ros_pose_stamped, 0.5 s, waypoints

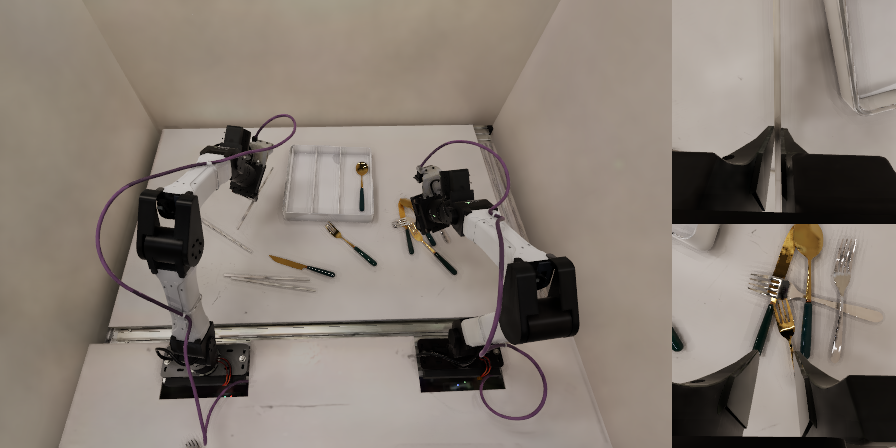R 327 -251 105, 56 22 -80, 38 -93 1, 34. L 439 218 86, 40 -17 -90, -37 -93 1, 5. Camera -186 10 954, 52 -2 -86, -3 -100 1
right_pose: {position: {x: 0.3269, y: -0.2511, z: 0.1051}, orientation: {x: -0.930, y: -0.183, z: -0.315, w: 0.057}}
right_gripper: {position: 0.0336}
left_pose: {position: {x: 0.4386, y: 0.2176, z: 0.0865}, orientation: {x: 0.958, y: -0.180, z: 0.216, w: 0.048}}
left_gripper: {position: 0.0052}

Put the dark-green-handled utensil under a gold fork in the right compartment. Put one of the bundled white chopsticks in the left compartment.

right_pose: {position: {x: 0.2644, y: -0.3125, z: 0.0735}, orientation: {x: -0.906, y: -0.281, z: -0.302, w: 0.099}}
right_gripper: {position: 0.0344}
left_pose: {position: {x: 0.5199, y: 0.1057, z: 0.0924}, orientation: {x: 0.966, y: -0.028, z: 0.257, w: 0.010}}
left_gripper: {position: 0.0000}
